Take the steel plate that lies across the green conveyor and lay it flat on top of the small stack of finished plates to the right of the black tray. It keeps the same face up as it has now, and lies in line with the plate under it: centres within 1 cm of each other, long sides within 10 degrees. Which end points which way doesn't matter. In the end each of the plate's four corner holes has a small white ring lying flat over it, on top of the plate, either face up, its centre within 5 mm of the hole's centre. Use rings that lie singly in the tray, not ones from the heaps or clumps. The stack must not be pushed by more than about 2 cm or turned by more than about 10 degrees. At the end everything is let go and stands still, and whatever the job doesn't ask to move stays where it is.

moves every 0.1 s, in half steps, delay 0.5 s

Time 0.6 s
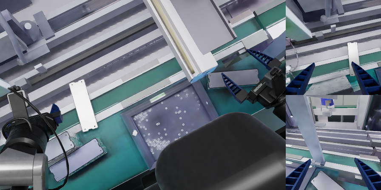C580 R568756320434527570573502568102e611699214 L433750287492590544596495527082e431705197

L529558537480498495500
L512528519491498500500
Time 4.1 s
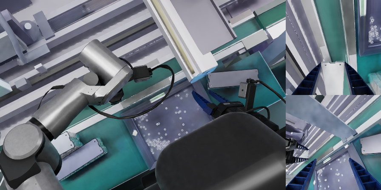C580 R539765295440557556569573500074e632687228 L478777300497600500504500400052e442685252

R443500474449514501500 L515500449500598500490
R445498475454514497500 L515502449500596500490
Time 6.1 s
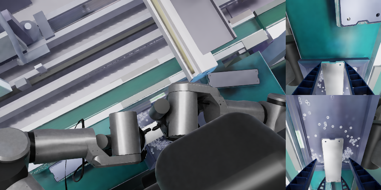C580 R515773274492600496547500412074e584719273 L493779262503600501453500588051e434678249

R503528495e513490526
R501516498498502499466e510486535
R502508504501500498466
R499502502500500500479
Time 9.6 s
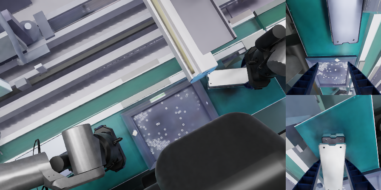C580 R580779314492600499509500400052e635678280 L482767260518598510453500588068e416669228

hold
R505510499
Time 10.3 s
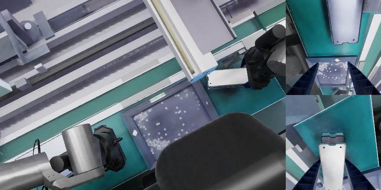C580 R579779314491600499509500400052e635678280 L482767260518598510453500588068e416669228

R504504498499500497510
R504500498
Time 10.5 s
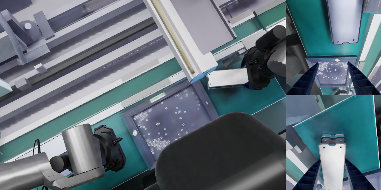C580 R580781314491600499510500400052e635678279 L482767260518598510453500588068e416669228

R500480500
R500464500
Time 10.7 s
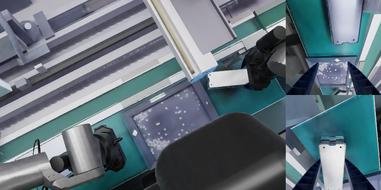C580 R581781314491600499510500400054e635679279 L482767260518598510453500588068e416669228

R467472469501512503484
R432490438501524505484
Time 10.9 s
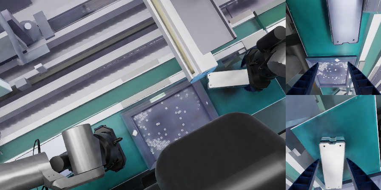C580 R581782314492600499510500400064e635679279 L482767260518598510453500588068e416669228

R400500413500526509472
R392500411500528509480
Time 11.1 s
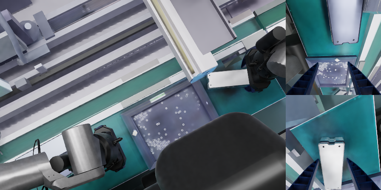C580 R581780314492600499510499400064e635678280 L482767260518598510453500588068e416669228

R380498420499530511475
R374498430500530512484
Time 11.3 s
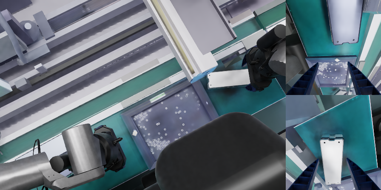C580 R577777311491600501502501400054e635678278 L482767260518598510453500588068e416669228

R382516449501526510491
R391534456500522509500
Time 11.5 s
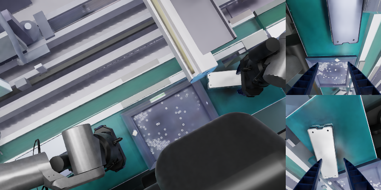C580 R567777303489599502491501400036e633685275 L482767260518598510453500588068e416669228

R421542469497518505500e430566458
R441542471498512503500e445548459
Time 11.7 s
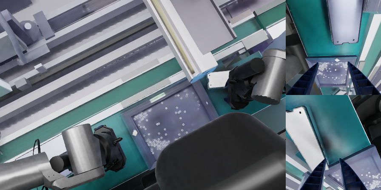C580 R559777297488599503482501402024e629693272 L482767260518598510453500588068e416669228

R474526485499508502500
R493510489
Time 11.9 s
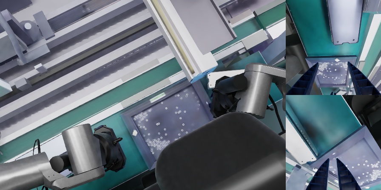C580 R547778292484599506472502404015e622702268 L482767260518598510453500588068e416669228

R503504499
R504502500
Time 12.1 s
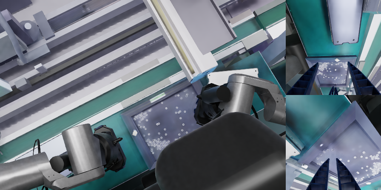C580 R536783289482598507465501406015e614711264 L482767260518598510453500588068e416669228

hold
hold
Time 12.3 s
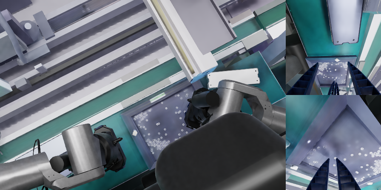C580 R534785287481598507463500407015e612712262 L482767260518598510453500588068e416669228

hold
hold
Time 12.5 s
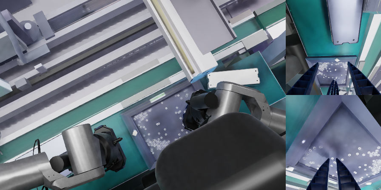C580 R534785287482598507463500407015e611712262 L482767260518598510453500588068e416669228

R503508499
R503514499
R503514499
R501510498
R498506499500500500491
R499506497498502499491
R500506496
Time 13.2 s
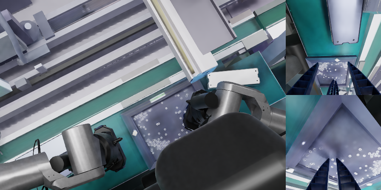C580 R535787287482598507462500407015e612712261 L482767260518598510453500588068e416669228

R503504495
R503504495
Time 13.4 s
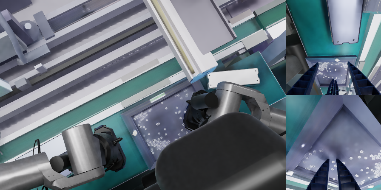C580 R534787287482598507462500407015e612712261 L482767260518598510453500588068e416669228

R503504495
R503504495
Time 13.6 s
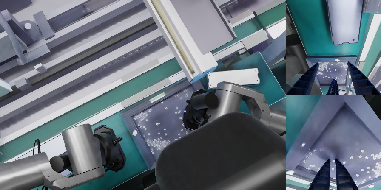C580 R534787288481598508462500408004e611713261 L482767260518598510453500588068e416669228

R503504495
R503504495
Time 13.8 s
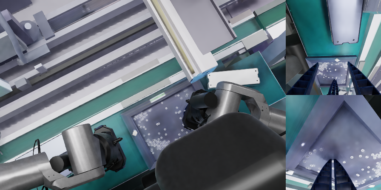C580 R534787288481598508461500408004e611713261 L482767260518598510453500588068e416669228

R503504495
R503496495
R503486495
R524462514502504501500
R544444532504508505500
R580454546506512506500
R598468549505516507500
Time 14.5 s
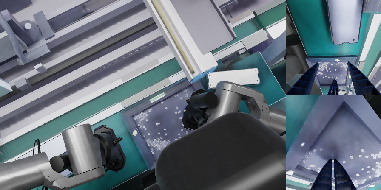C580 R534787287482598507461499408004e611713261 L482767260518598510453500588068e416669228

R584488578505516503500e554448490
R552498606505514503500e516480516
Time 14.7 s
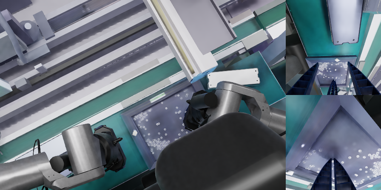C580 R536784288482598507460499408004e614711261 L482767260518598510453500588068e416669228

R521500609505510503500
R506500598503506502500
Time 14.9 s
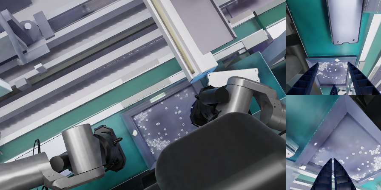C580 R542779292479597509457499410004e620706261 L482767260518598510453500588068e416669228

R496498555
R500498525
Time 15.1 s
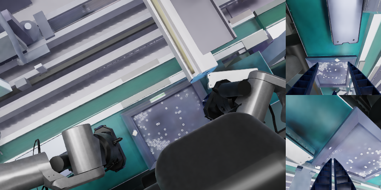C580 R552777298478597511452499412004e626701260 L482767260518598510453500588068e416669228

hold
hold
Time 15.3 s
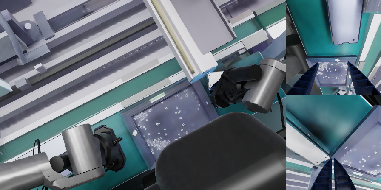C580 R554778311477597513448499414004e626700264 L482767260518598510453500588068e416669228

R496498502
R496498502
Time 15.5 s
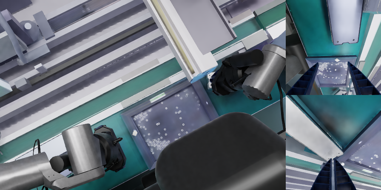C580 R554777316477596514447500415004e626700266 L482767260518598510453500588068e416669228

hold
hold
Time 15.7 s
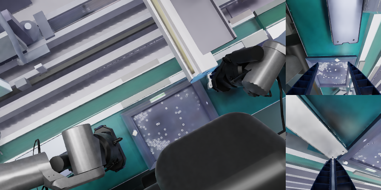C580 R554777316477596514447499415004e626700267 L482767260518598510453500588068e416669228

hold
R498510499
